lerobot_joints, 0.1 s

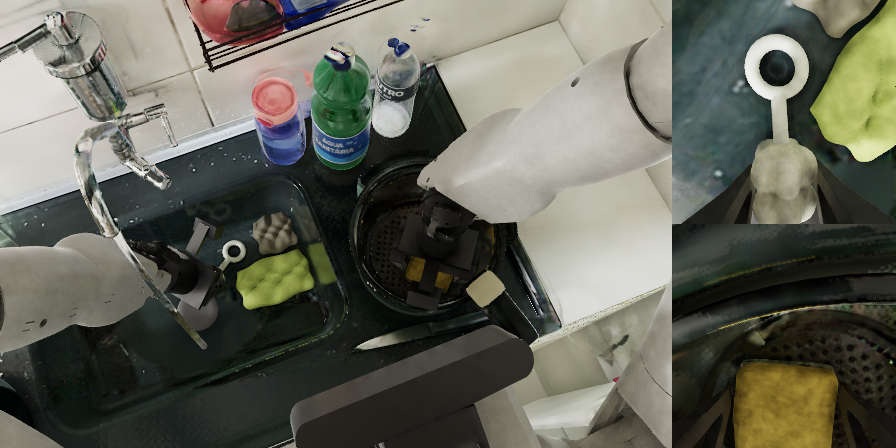R joints 35 -164 -12 134 -42 8 27, 320 -163 159, -21 9 -97, 63 78 -6, 75. L joints -59 155 13 -112 114 10 9, 465 168 24, 2 -34 -94, -77 -60 20, 39. Camera 135 63 1125, 30 -12 -95, -36 -93 0
{"right_j1.pos": 34.5, "right_j2.pos": -163.6, "right_j3.pos": -11.6, "right_j4.pos": 134.5, "right_j5.pos": -42.3, "right_j6.pos": 8.5, "right_j7.pos": 27.3, "right_grip.pos": 83, "left_j1.pos": -58.6, "left_j2.pos": 154.6, "left_j3.pos": 13.2, "left_j4.pos": -112.4, "left_j5.pos": 113.8, "left_j6.pos": 9.6, "left_j7.pos": 9.4, "left_grip.pos": 43}

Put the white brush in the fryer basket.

{"right_j1.pos": 33.3, "right_j2.pos": -163.4, "right_j3.pos": -11.6, "right_j4.pos": 134.8, "right_j5.pos": -42.5, "right_j6.pos": 8.7, "right_j7.pos": 27.7, "right_grip.pos": 83, "left_j1.pos": -57.5, "left_j2.pos": 154.4, "left_j3.pos": 12.8, "left_j4.pos": -112.9, "left_j5.pos": 113.8, "left_j6.pos": 9.9, "left_j7.pos": 9.9, "left_grip.pos": 35}
